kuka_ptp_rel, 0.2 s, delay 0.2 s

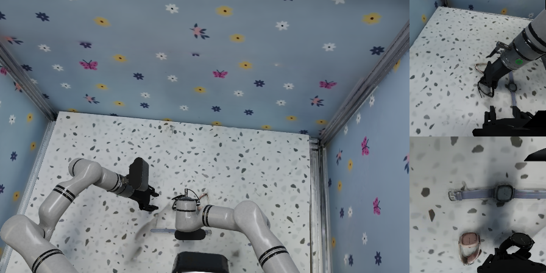R joints 90 123 -159 -48 -118 -56 87, 368 62 30, 34 4 -94, -5 100 2, 5. L joints -37 -73 119 75 80 73 -114, 332 172 140, -2 -50 -86, -99 -9 8, 39. Camera 39 3 1305, 43 1 -90, 5 -100 2

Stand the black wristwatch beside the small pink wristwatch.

R: PTP_REL {A1 -0.63, A2 -0.34, A3 -0.47, A4 -0.85, A5 -0.73, A6 0.54, A7 0.80}
R: GRIP(17.2)
L: GRIP(40.2)
